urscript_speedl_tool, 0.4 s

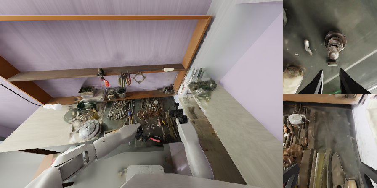R 344 725 446, 8 61 79, 99 -14 1, 89. L -31 890 244, -1 100 -1, -59 -2 -81, 24. Base. Camera 924, 0 73 69, 100 0 0

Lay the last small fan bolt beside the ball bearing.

speedl(in_tool([0.000, 0.000, 0.000, 0.00, 0.00, 0.00]), a=5) # right
rq_move(2) # right
speedl(in_tool([-0.063, -0.103, -0.066, -0.08, -0.05, -0.02]), a=5) # left
rq_move(197) # left
set_base([0.000, 0.000, 0.000])
